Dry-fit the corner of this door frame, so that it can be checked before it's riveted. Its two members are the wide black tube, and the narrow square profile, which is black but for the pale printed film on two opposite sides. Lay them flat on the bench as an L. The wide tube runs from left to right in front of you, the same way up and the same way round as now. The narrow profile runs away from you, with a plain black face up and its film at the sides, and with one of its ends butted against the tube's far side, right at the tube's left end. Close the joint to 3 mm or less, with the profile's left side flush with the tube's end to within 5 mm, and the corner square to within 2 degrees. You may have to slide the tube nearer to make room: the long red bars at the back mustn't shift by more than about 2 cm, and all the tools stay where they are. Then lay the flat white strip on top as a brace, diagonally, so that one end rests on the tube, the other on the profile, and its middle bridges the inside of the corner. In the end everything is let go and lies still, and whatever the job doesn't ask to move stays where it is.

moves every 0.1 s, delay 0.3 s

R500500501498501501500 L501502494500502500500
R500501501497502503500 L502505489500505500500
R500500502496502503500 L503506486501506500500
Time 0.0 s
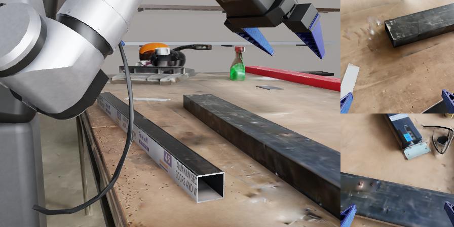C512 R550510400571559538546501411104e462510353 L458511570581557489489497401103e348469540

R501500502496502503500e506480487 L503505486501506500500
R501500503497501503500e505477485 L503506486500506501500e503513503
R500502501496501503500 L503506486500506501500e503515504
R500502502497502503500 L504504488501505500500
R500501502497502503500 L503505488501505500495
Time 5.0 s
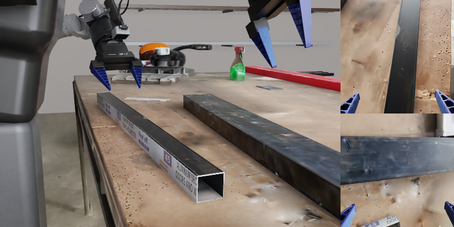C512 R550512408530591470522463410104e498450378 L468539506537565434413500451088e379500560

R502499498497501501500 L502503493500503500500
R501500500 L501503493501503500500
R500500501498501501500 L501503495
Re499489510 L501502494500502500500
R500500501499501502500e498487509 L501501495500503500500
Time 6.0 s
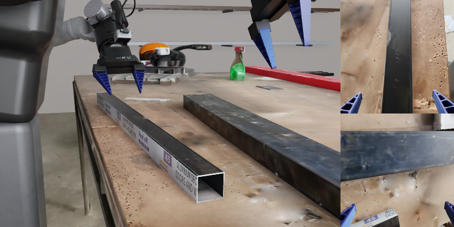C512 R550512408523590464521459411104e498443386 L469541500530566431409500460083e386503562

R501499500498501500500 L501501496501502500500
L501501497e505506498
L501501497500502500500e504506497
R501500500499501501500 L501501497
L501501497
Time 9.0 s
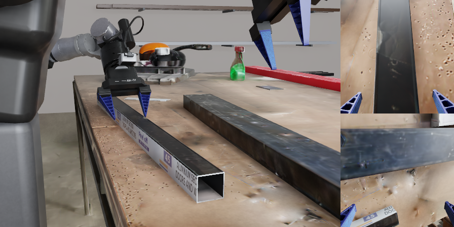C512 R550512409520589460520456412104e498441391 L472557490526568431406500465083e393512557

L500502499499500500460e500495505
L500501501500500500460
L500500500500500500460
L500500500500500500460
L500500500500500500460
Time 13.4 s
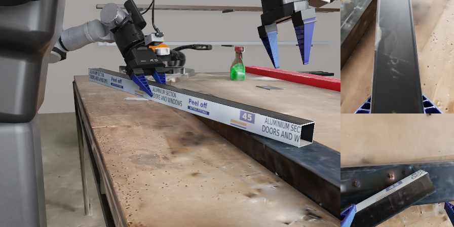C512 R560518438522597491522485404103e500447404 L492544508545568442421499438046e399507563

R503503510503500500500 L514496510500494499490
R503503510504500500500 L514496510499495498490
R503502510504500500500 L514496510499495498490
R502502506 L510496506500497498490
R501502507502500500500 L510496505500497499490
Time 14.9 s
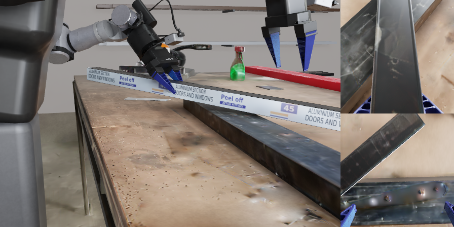C512 R565521452523597505524499403103e500453412 L507544522557568454438500422046e405508563

R501515502 L513496509500495499490
R501515502 L513496509499495498490
R501515502 L513495508499496498490
R501515502 L513496509500496499490
R501513501 L512496507500496499490
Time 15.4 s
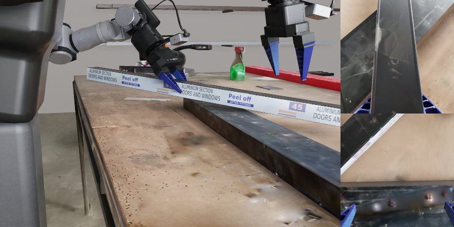C512 R566527455523597506524500403103e501456414 L511544526560568459444499417046e407508563

R501511501 L510496506500496498490
R501511501 L510496506500497498490
R501511500 L510495506499497499490
R501509500 L509495505499497499490
R501508500 L508496504500497498490
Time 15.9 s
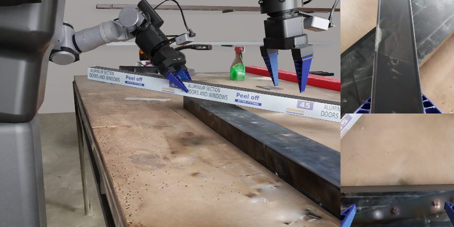C512 R566533456523597506524500403103e500459417 L516544530563568463450500413046e410508563

R501508500 L508497504
R501508499 L508496503500498498490
R501507500 L507495503
R501506500 L506495502499499499490
R501505500 L506495502499498499490
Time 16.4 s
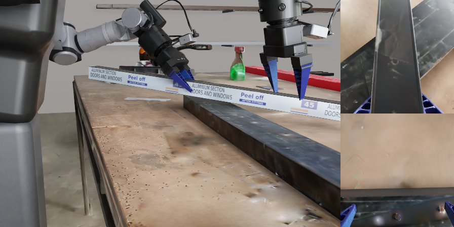C512 R566537457523597506524500403103e500462419 L519544533565568466454500411046e411508563

R501505499 L506495502
R500505499 L506496502
R500505499 L506496502500499498490
R500504499 L505496501
R501504499 L505495501
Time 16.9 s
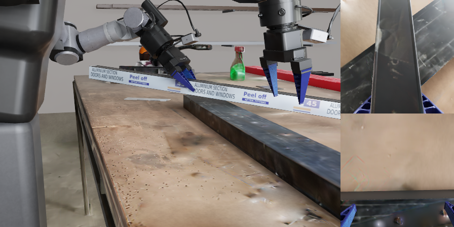C512 R567539458523597506524500403103e500464421 L520544535566568468456499410046e413508563

R501504499 L505495501499499499490
R500505499 L506495501499498499490
R500505499 L505496501
R500505499 L505496502
R501504500 L505496502500499498490
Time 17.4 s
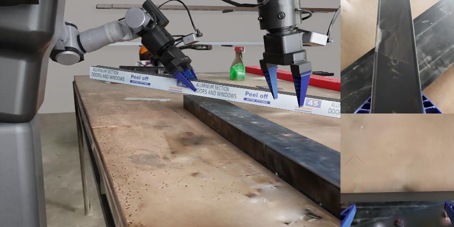C512 R567541458523597506524500403103e499465422 L521544536566568469458499409046e413508562

R501504499 L505495501
R500504499e501504498 L505495501
R500503499 L504496500
R498502501 L504495499
L503495499
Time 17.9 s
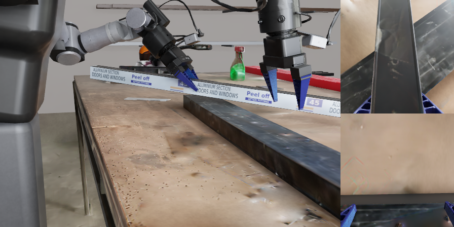C512 R567542458523597505524500403103e499466423 L522544537567568470459500409046e414509562

L503495499
L503495499
L503496499
L502497500
hold
hold
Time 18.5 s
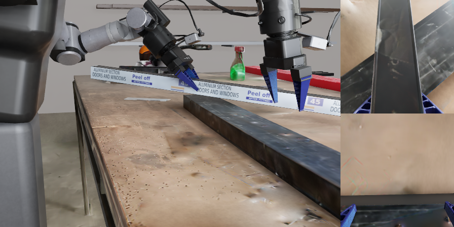C512 R567543459523597506524500403103e499467423 L523543537567567470459500409046e414509562

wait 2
R500515500501500499500
R501530501
R500534500500499499500
R497529499e503513488
R493528496
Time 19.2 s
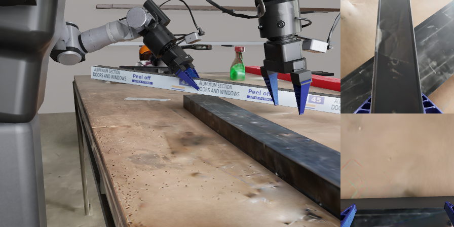C512 R567547459524597507523501403103e500468421 L523543537568567470459500409046e414509562

R486517499
R483505498
R474501495
R464503494
R463503494
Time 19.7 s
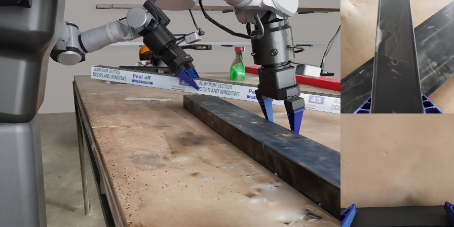C512 R564558458526596507522501403103e501473414 L523543537568567470459500409046e414509562

R463503494499497501500
R463502494
R465502494
R464503493500497502500
R462503492e498501480
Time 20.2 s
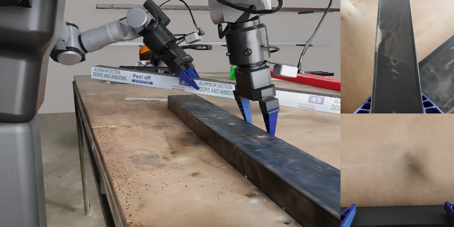C512 R549558454526596507522501403103e503467398 L523543537568567470459500409046e414509562

R464503492e498503484
R462503493
R462502493
R464503492
R463504491499498502500
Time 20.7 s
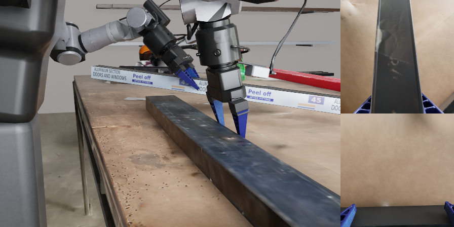C512 R533558451526596508524501403103e502465388 L523543537568567470459500409046e414509562

R462504490498498502500
R463504490498498502500
R463503491e498508491
R462503490e498510491
R470503494
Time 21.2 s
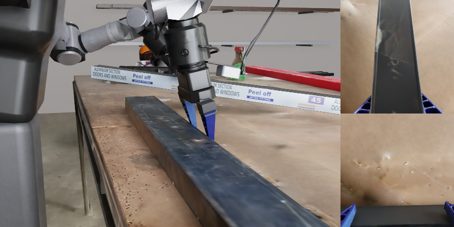C512 R516558447525597508525501403103e501464384 L523543537568567470459500409046e414509562

R478502495
R482501495
R492489498
R505477502
R510467507
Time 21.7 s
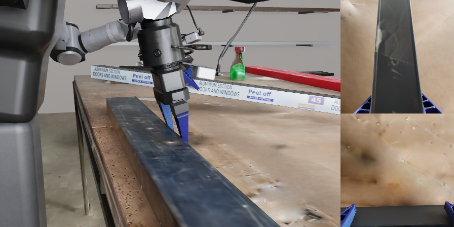C512 R503558445525597507525501403103e501465381 L523543537568567470459500409046e414509562

R506465507
R503479505e499494498
R502493502e500502498
hold
hold
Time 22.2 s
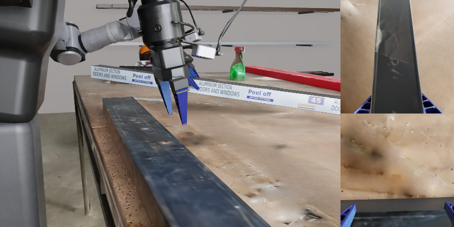C512 R504546446524597507526500403103e500459381 L523543537568567470459500409046e414509562

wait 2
R498499506503496499495 L504500504500497499490
R497498512505492498495 L509500508499495498490
R496497514506491498500 L510501510499495498490
R497498511505494498500 L508501508500497499490
R497498511505494498500 L508500508500497499490
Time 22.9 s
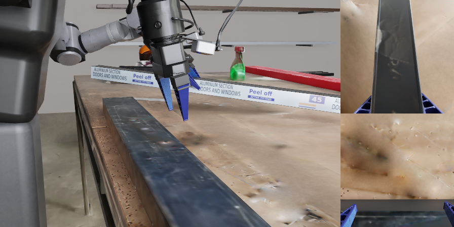C512 R504545447524596510530502405101e500460380 L525543538569566471462500408046e415509562

R497498513505492498500 L510500508499496498490
R497497514506491497500 L510501509499495498490
R497498511505494498500 L508501507499496499490
R496498511504494498500 L508500508500497499490
R497497513505492498500 L510500509500496499490
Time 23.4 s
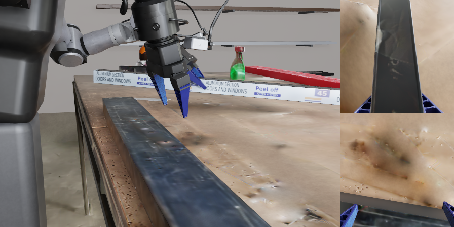C512 R502544454526594523543510410099e500460378 L529543542573564475468500405046e416510561

R496497515506491498500 L510501510499495499490
R498498511505494498500 L508501506499496499490
R496498510505494498500e499508496 L508501507500496500490
R496498512505492497500 L510500508501496500490
R496498514506492498500 L510500510501496500490
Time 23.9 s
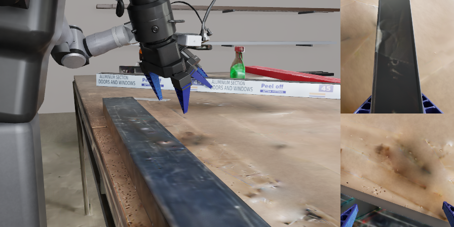C512 R501542461526590535555516418099e499461376 L534543547576562480476499403046e419511560

R497498511505494499500 L508501507500497500490
R497498510504494498500 L508501508500496500490
R497497513505492497500 L510501509500495500490
R495497514506491498500 L511501509500495500490
R497499510505494498500 L509500507500497500490
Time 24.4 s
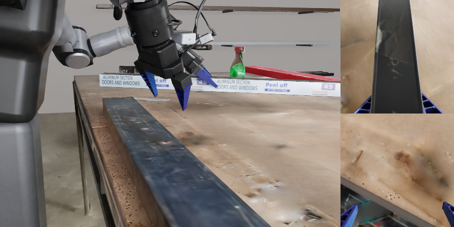C512 R499541467525585546566520428099e498464374 L538543552577562486483500402046e422511559

R497499510504494498500 L508500507500497500490
R495499512505492498500 L510500509500496500490
R497498513506492498500 L511501509500495500490
R498500509504494499500 L509500508500496500490
R498500509504494498495e499509498 L508500507500497500490
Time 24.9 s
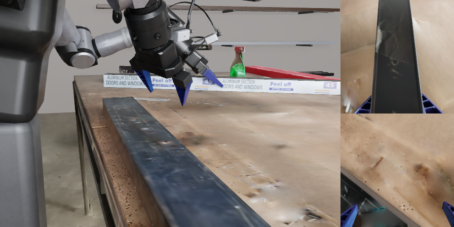C512 R497539474521579558577523440099e498466373 L543543556578562492490499400046e426511558

R497499512505493497495e499510498 L510500509501496500490
R496497514506492498500 L511501509501495500490
R498498511504493498500 L509500507500496500490
R498500510504494498500 L508500507500497500490
R496499512505493498500 L510500509500496500490
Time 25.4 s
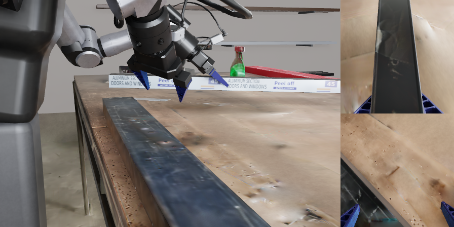C512 R495538480516572567585524454095e497469372 L548544561579562499498500400046e431511556

R496499512505492498500 L511500510500495500490
R498499510504494498500 L509500508500496500490
R498500510504494499500 L509500508501496500490
R496499512505492498500 L510500509501496500490
R497499513505492498500e500507502 L511500509500496500490
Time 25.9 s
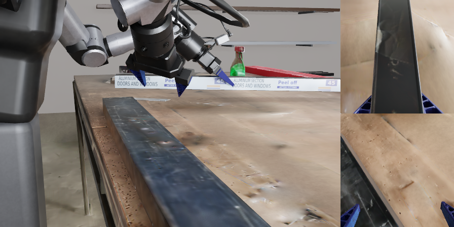C512 R494536487510565575592523468095e497471372 L553544565578562504506499400046e436510554

R498499510504494499500e500506502 L508500508500496500490
R499498511505495499500 L508500508500496500490
R497498513506493498500 L510500509501496500490
R496499513505492498500 L511499509501495500490
R498499510504494498500 L509500507500496500490
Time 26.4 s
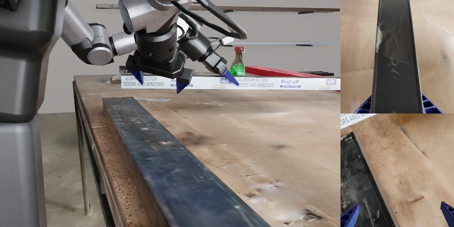C512 R492535493502558581596522483095e498473373 L557544570578562510514499401046e441508552

R498499510504494498500 L509500507500497500490
R497499512505492498500 L510500509501496500490
R498499513505492497500 L511500510501495500490
R500500509504494497500 L508500508500497500490
R498499510504494498500 L506505505500498500490
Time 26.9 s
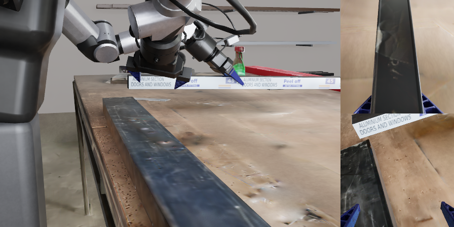C512 R490534499492550586598519498095e499471377 L562544575577562516521499402046e446506550

R498499511504493498500 L505509504
R499500511504492497500 L504511503501498500490
R501501508503494497500 L503509503
R500501508503494497495e501499512 L502509501
R499500508503495498495 L501508501
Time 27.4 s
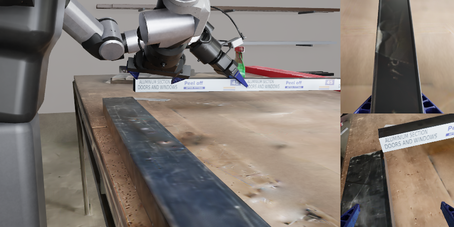C512 R488532506482541589598514513095e502461388 L566547578576562520526499404046e451505548

R500499508504496498500 L500508499
R499499507503495498500 L500508499
R500500506502496498500 L500508500
R500499506502496498500e501508502 L499509501
R500500504502497499500e501511498 L499506500
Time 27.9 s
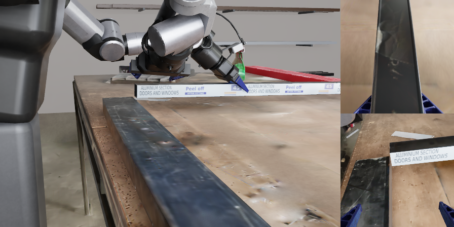C512 R487531510474537589597509524091e503459396 L567551578576561521527499404046e452505546

R502499505503498499500 L499505500
R499499505502498499500 L500505501
R499500504501498499500 L499506501
R499499503502497499500 L500504499
R500500503e501508499 L501503499
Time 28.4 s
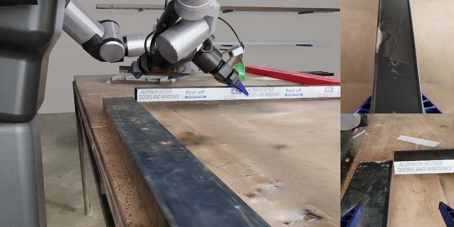C512 R486531513470534589595506530091e503461398 L566554578576561521527499404046e452506546

R501501503501498500500e501510498 L500504500
R501498504 L500503500
R500498504501499499500 L500503499
R499499503502498499500 L500503499
R500499503502498499500 L500504500
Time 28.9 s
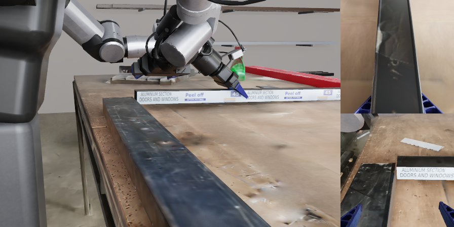C512 R486531514466532589594504534091e503464399 L566556579576562521527499404046e452506545

R500500503501498499500 L499505500
R499500503501498499500e500508500 L499505499
R500500503501498499500e500509498 L499505499
R501498504502499500500 L499506500
R500498503 L499505500
